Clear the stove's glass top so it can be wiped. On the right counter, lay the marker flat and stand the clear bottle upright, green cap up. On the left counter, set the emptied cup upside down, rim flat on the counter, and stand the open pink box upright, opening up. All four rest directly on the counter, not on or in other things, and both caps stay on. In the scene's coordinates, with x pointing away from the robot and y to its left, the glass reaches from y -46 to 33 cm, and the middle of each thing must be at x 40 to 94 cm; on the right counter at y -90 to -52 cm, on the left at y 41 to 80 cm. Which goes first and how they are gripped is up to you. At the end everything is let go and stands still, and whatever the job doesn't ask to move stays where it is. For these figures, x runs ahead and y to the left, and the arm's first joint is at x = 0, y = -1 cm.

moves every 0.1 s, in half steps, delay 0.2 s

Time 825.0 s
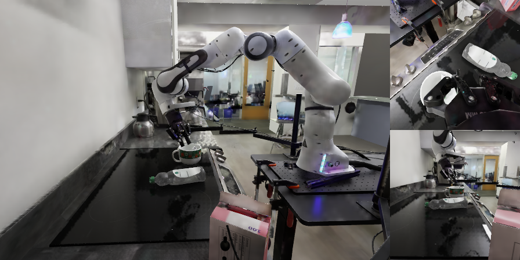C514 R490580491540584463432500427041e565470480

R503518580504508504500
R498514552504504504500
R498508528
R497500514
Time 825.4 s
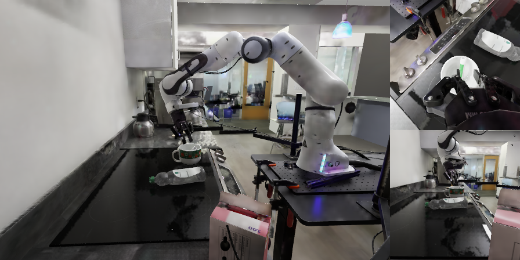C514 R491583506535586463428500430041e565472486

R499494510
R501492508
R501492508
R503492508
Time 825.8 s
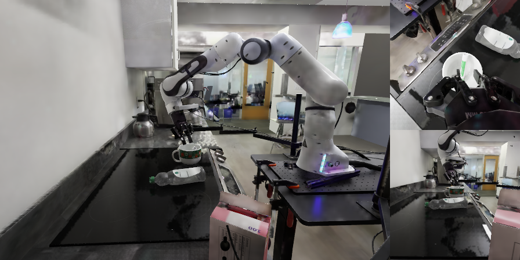C514 R491584507535587464428500430041e565473486

R503494508
R502494506
R502494502
R502496498
R504496498
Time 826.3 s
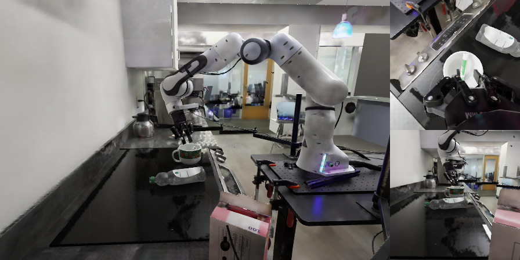C514 R490584509534587464428500430041e565473486

R504496496
R504496498
R504496498
R504496498
R504496498
R504496498
R504496498
R502498498
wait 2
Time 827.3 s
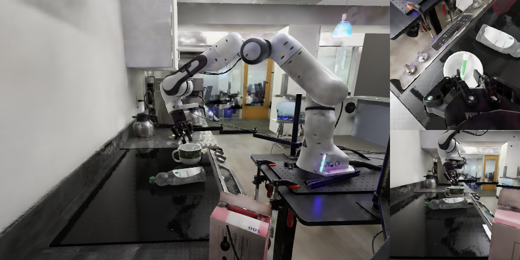C514 R491583508535587464428500430041e565473486

hold
R507514491498502500500
R513530487
R522556474498504500500
R525580466
R521578466
R516566471
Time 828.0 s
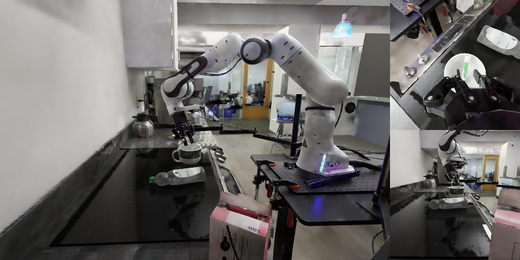C514 R494588506536586464428501431041e565473486

R504542480
R495524488500504504500
R489514493500504506460
R488512495500504506460
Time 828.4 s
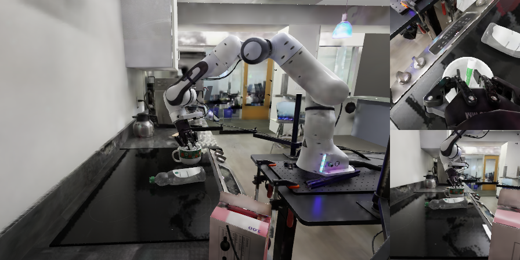C514 R497595503537586464428502431041e564473484

R490510495498504506462
R490510495498504504472
R492508495498504504481
R494508497500502504482
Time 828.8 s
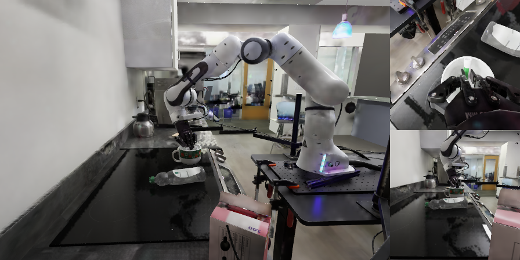C514 R497596503536586464428501431018e564473484

R496494496500502502482
R498478498500502502482
R496438500
R496400504
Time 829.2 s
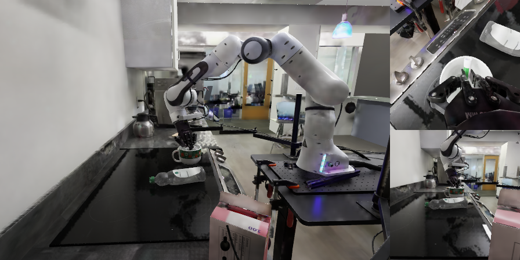C514 R496596503534587464427500431018e565472484

R498376506
R504366506
R509390507500502494490
R513420509501502492490
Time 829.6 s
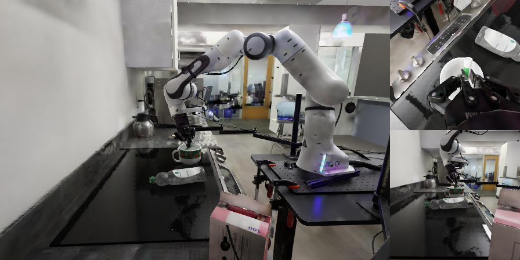C514 R494585503532587463427498432017e567468484

R513454509501500492490
R515478509503500490490
R513490509503500490490
R513492509503500490490
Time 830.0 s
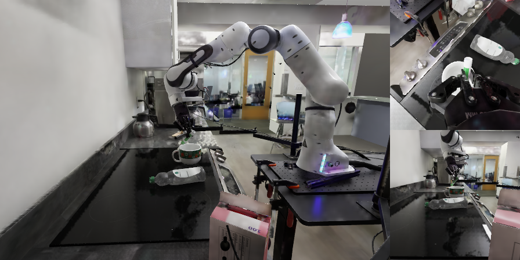C514 R493574502530587462427496432017e571463483

R513492511503500490490
R513492511503500490490
R507492511503500492490
R501492510
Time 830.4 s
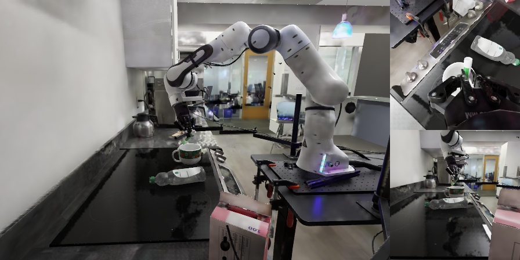C514 R495574502533587462427498432017e571463483

R497496508
R496500504
R496504502
R498506500
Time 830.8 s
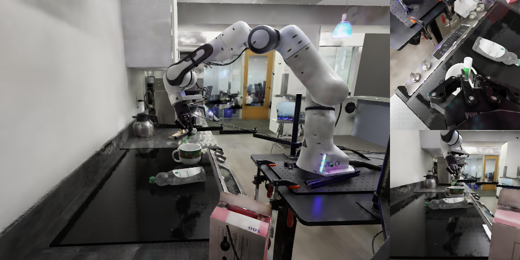C514 R495572504534586463427500432017e571463483

R498504500
hold
hold
hold
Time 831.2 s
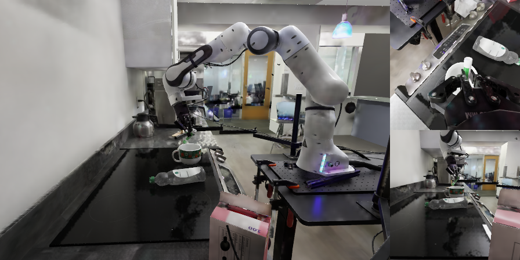C514 R495573504535586463427500432017e570464484

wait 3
R503488508502498504490
R501478516504496506490
R503448542509488511490
R503420564515482517490
R506388592520474524490
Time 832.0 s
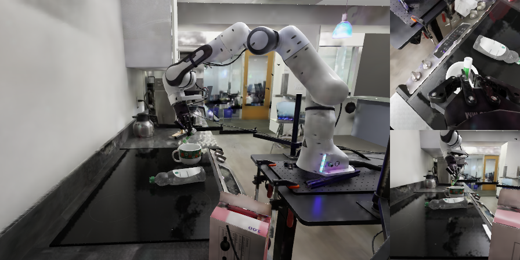C514 R495572506534587465427501431017e572462484

R507368612523470530490
R508362626523468536490
R509366634523466538490
R514384643521464538490
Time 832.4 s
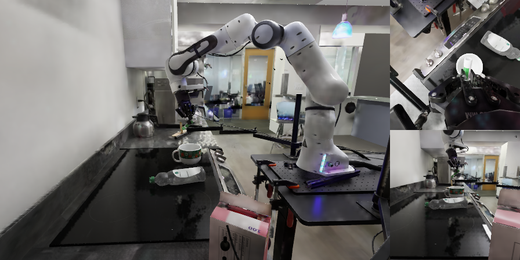C514 R494554523528594480436502423017e578456483

R518400649519462539490
R523432659517462537490
R524458669515462535490
R526502672513466531490
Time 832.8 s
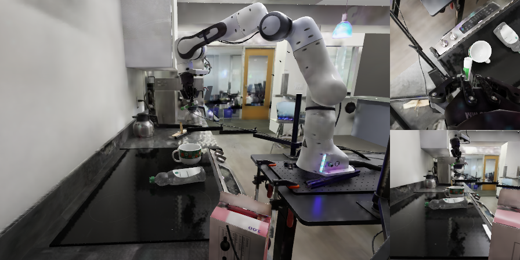C514 R495535547512599494449501414017e586450486

R524534673512468529490
R517572663508474525490
R511600656506478524490
R508624648504482520490
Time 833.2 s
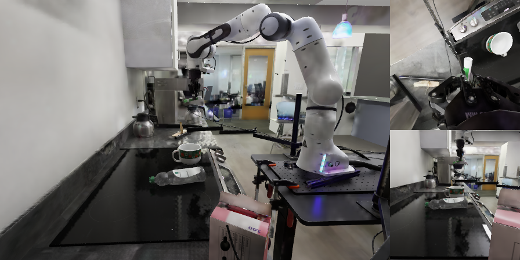C514 R501535574499600502462501408017e589451492

R502634644506484520490
R498640641506488520490
R493642637506490520490
R493644633504492520490
